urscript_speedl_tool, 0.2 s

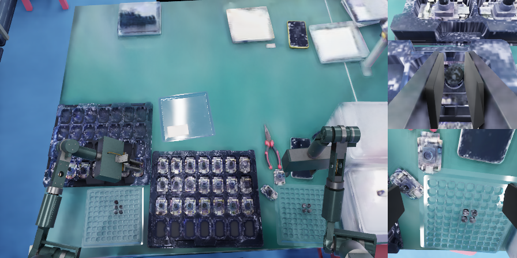R 347 1115 412, -1 100 -1, 100 1 7, 80. L -240 1204 472, 75 67 2, 2 0 -100, 15. Camera 1245, -2 89 46, 100 2 0

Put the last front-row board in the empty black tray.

speedl(in_tool([0.000, 0.000, 0.000, 0.00, 0.00, 0.00]), a=5) # right
rq_move(0) # right
speedl(in_tool([-0.009, 0.000, 0.008, 0.00, 0.00, 0.00]), a=5) # left
rq_move(217) # left
